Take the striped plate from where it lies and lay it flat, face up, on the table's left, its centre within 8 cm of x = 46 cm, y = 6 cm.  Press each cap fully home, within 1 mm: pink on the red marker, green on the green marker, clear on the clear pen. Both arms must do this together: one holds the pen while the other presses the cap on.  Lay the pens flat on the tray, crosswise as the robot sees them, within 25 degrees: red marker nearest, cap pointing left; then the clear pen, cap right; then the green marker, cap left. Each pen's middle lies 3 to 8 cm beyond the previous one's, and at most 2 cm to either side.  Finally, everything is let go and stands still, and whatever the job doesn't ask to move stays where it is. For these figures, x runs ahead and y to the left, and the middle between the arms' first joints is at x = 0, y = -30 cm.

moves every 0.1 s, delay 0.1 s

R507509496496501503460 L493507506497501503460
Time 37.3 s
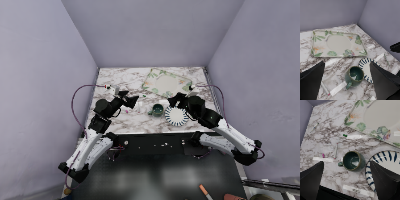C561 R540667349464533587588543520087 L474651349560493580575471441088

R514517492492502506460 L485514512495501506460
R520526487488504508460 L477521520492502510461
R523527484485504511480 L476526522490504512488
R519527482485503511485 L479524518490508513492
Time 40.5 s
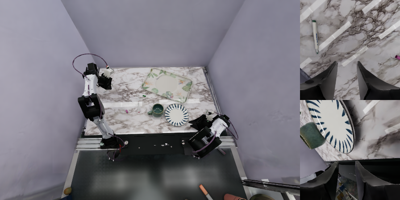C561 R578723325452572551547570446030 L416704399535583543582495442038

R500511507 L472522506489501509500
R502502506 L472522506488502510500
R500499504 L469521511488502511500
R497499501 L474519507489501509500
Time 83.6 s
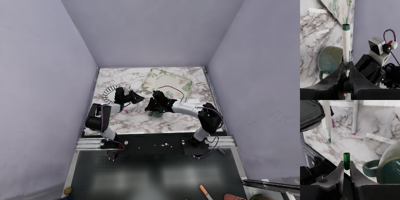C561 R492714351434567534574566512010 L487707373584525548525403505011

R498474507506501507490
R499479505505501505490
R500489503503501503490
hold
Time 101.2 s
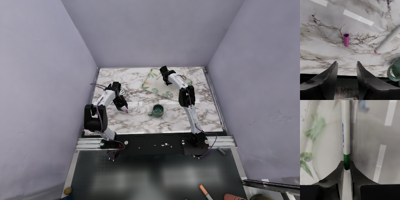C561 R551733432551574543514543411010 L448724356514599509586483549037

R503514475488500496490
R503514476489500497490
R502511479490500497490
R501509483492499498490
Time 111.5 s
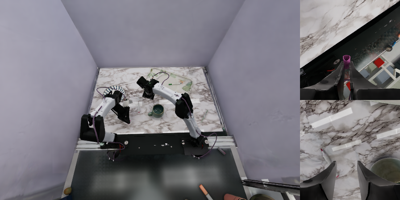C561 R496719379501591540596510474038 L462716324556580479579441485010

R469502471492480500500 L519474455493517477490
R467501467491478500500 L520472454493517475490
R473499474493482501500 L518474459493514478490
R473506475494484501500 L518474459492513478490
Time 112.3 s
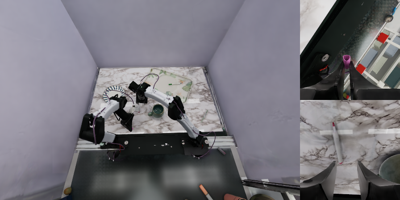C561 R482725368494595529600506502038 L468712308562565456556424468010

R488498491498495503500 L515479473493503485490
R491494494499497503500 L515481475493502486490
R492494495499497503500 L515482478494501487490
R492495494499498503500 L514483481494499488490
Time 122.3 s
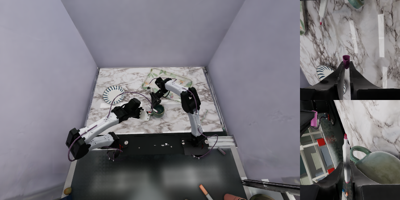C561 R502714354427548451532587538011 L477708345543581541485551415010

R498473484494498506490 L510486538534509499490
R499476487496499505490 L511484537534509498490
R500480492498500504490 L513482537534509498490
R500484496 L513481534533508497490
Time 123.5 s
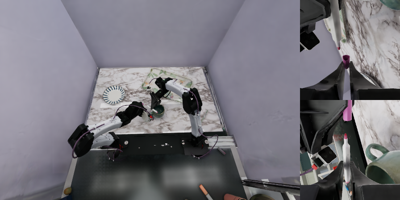C561 R501706349425540448525591533011 L485709360552556564466583455010

R500504501 L504492507507498495490
R500504501 L501491506507497495490
R500504501 L500491505506497495490
R501504501 L499492505505497496490
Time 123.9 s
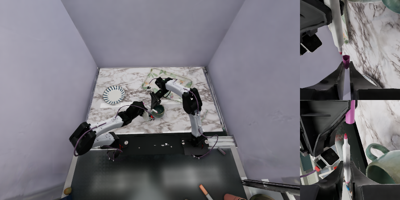C561 R501706349425540448526591533011 L487708361552554566466584458010

R501504501 L499493504505497496490
R500504501 L499494504504497496490
R500504501 L500494503503498496490
R500504501 L501493503502499497490
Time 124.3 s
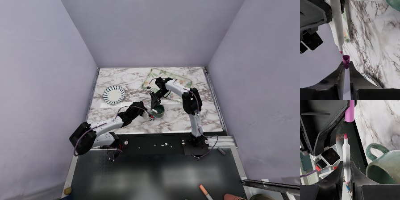C561 R501707349425540448526591533011 L486708362552552568467585459010

R500503501 L501494502
R500503501 L500497501
R500503501 L500498500
R500502500
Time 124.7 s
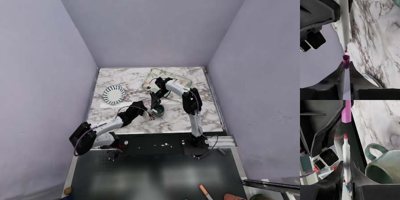C561 R501707349425541448526591533011 L487707362553550569469587461010

R500502500
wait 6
R500500501
R499500502 L501500500
R498499503499501500490 L501500499
R497498504 L502500499
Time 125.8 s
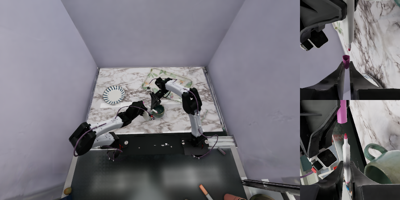C561 R501708349425541448527591533011 L487707362553550569470587461010

R496496505 L501500500500501500490
R495495505500502501490 L502500500
R495494506
R495493506 L502500499
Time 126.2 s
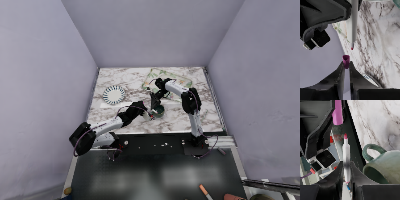C561 R501709349425541448528591531011 L487707362553550569470587460010

R496492504 L502500499
R496492504
R497492504
R497492503
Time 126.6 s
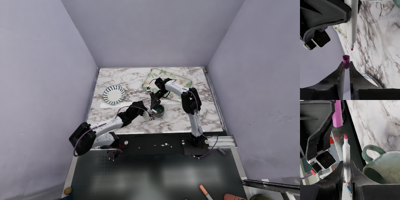C561 R501709350425541448528591531011 L487707362553550569470587460010

R497493503
R497494503
R498495502
R499496501
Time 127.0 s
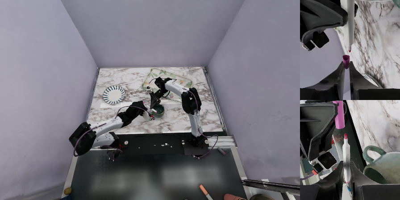C561 R500708351424541449528591531011 L487707362553550569470587460010

R500497500
R500498499
R500498499
R500498499
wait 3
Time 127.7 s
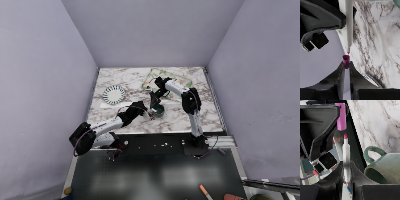C561 R500707351424541449527591531011 L487707362553549569470587461010

hold
L501502500499501500490
R500499500 L501502499
R500498500500501501490 L501503499
R500498499 L501503498498501500490
L500503499
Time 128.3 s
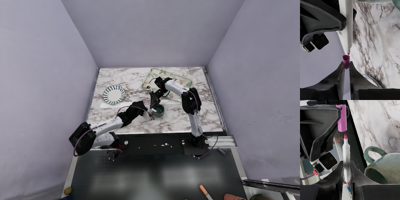C561 R500707351424540449527591531011 L487707362554549568470587461010

L500503499
R501499498 L499503499
R502499498 L499502499
R502499498 L499503500
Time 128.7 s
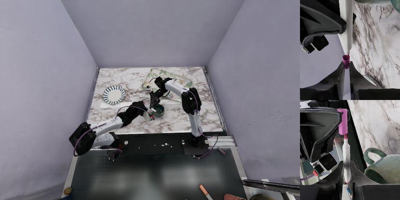C561 R499707351423540450526591531011 L488707362555549568470587461010

R501498499 L499502499
R501497499 L499502499
R500498500 L499502499
hold
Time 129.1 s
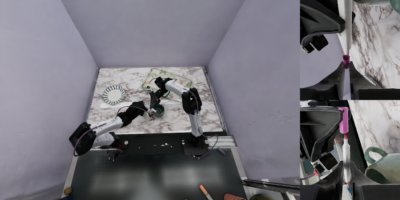C561 R500707351423540450527591531011 L488707361555550567470587461010

hold
hold
hold
hold
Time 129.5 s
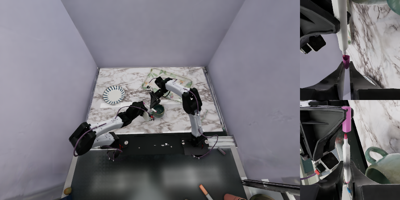C561 R500707351423540450526591531011 L487707361554551567469586460010

hold
L501498501
R500502501 L502498501
R500502501 L501498501
R500502501 L501498501
R500502501 L503498500501501499490
R500502502501500500490 L505498499500503499490
R499502502 L506498499500503498490
R499503502 L506498499500504498490
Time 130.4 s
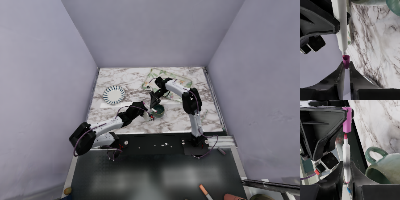C561 R500707351423540450526591531011 L488708361555551566469586459010

R499502502 L506498499500503498490
R499502502 L505497499
R499502502 L505497499
R499502502 L505498499
R499502502 L504497500
R499502502 L505497499
R499502502 L505497499
R499502502 L505497499
R499502502 L504498500
R499502502 L504498500
R499502502 L504498499
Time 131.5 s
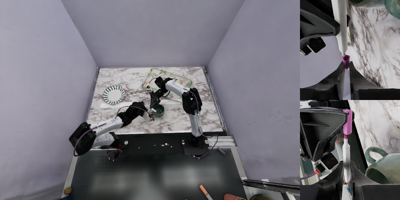C561 R500707351423540450526591531011 L488708361556551566469586459010

R499502502 L504498499
R499502502 L503498500
R499502502 L503498500
R499502502 L503498500
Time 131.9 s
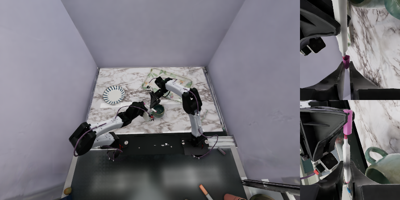C561 R500707351423540450526591531011 L488708361556551565470586459010

R499501502 L502497500
L498498502
R501499498 L495499503502497502490
R501499498 L495499503502497502490
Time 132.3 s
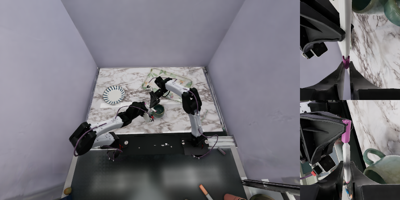C561 R499707352423540451526591533011 L490707360560550563470587460010

R501499498 L495499503502497502490
R500498499498500499490 L495499503502496502490
R499498500497501499490 L495498504502496501490
R498497501496503498490 L495498504502496501490
R497497501494504498490 L495498504501497501490
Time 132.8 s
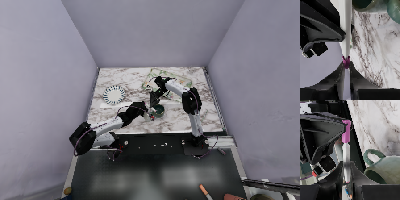C561 R499707352423540451526591533011 L490707360559549564471587461010

R496498501495503498490 L498498502
R497498502496503499490 L500498500
R497499502498502500490 L503498498501499500490
R497500503500501501490 L505498497500500499490
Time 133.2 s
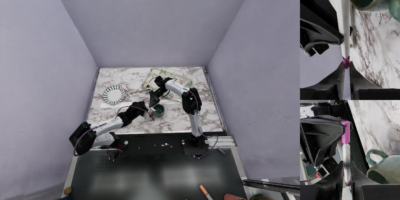C561 R498706353422539451528592528011 L490706361558549566471587461010

R497500503501502501490 L506498496
R497500504502502501490 L508498495
R497500505502501501490 L509498494500501499490
R498500505502500500490 L511498493500504500490
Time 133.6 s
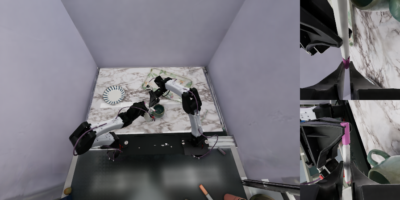C561 R498706352422539451529592526011 L490706360555548568470587462010

R498501505503498501490 L511498494499506498490
R498501506504497502490 L511498494498508497490
R498503505505497504490 L511499494497508496490
R499503505506499506490 L512500493495508494490
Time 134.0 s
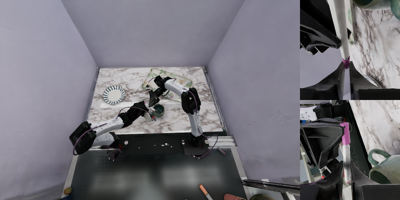C561 R497705353423539450529592526011 L489706361554548569470588462010

R499503504506501505490 L513500492495507494490
R499502503505503505490 L513500492495505494490
R498502502504504503490 L513499491496504495490
R499499502504505501490 L513497492498503496490
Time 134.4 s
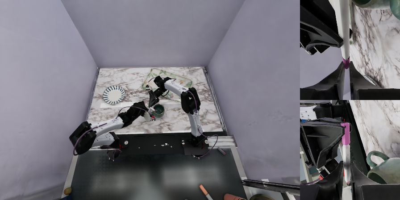C561 R497706353422537450527593526011 L489707361554549568471587460010

R499497503504503500490 L513495493500505497490
R500497505505500500490 L513494494501506497490
R500497506506500500490 L513495495500507497490
R500497506506500501490 L513495495500507497490
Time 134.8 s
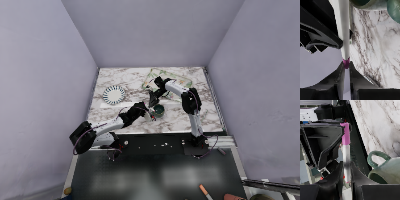C561 R497706352421537451529593524011 L489707360553549569471587460010

R499499505505500501490 L512496494500507498490
R499499505505500501490 L512496494500506498490
R499499505505500501490 L512496494500506498490
R499499505505500501490 L512496494500506498490
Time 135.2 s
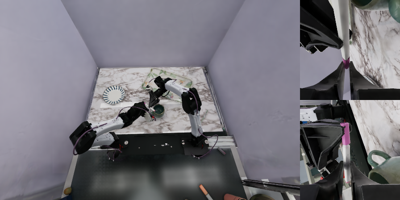C561 R497706352421538451529592524011 L489707360554549569471587460010

R499499505505500502490 L511496495500506498490
R498499505505500502490 L511497495499506498490
R498499505504500502490 L510496495499505497490
R498499504504500501490 L510496495499505497490
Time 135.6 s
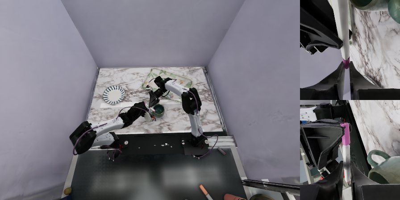C561 R497706352421538451529592525011 L490707360554549569471587461010

R498499504503500501490 L509497496499505497490
R498499503 L506497497500503498490
R498499503 L507497497500503498490
R498499503 L506498497500503498490
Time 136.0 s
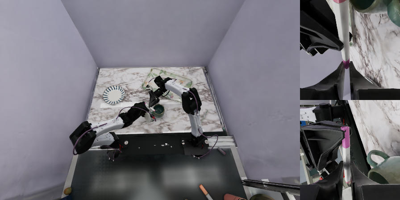C561 R497706353422539451529592526011 L490706360555549568471587461010

R498500503502500502490 L506498497500503498490
R498500503502500502490 L506498497500503498490
R498500503 L506498497500503498490
R498500503 L506498497500503498490
R498500503 L506498497500503498490
R498500503 L506498497500503498490
R498499503 L506498497500503498490
R499500501501500501490 L503498499500502499528
R500501500500500499490 L501499500500500500528
L501499500500500500525
R503500494495500498490 L484503509501492503500
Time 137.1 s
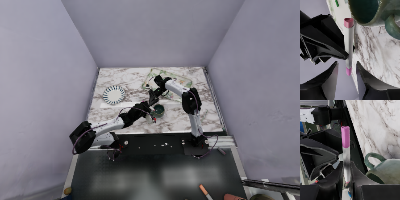C561 R496706355421540454528591532011 L497704357563547561470588464036

R505500491492500498490 L472506509502488503500
R505500489491500497490 L466504506503487503500
R506500488490500497490 L458499499505487500500
R506500488490499497490 L452495493507487497500
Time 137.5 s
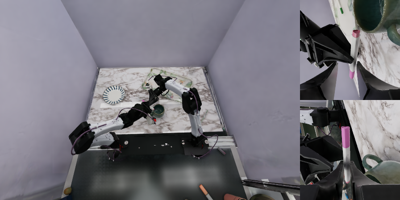C561 R496706356420541455527590534011 L498702355567544560472590466037

R516499494494498495490 L456501487501484501500
R525499501498496494490 L464511484493482507500
R534501511505493493490 L476526487484477513500
R542507519511490492490 L478535493478472517500
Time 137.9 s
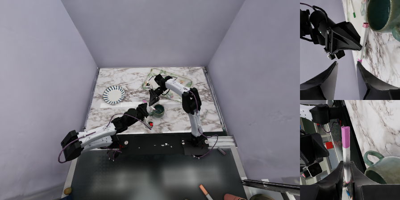C561 R499705356422542454528589535011 L497693345574534558480594471037

R537511511509491492490 L472535504482470517500
R538514507510488490490 L470538507482468518500
R540515507511487489490 L469538506482468519500
R532512505509488491490 L470528508486470516500
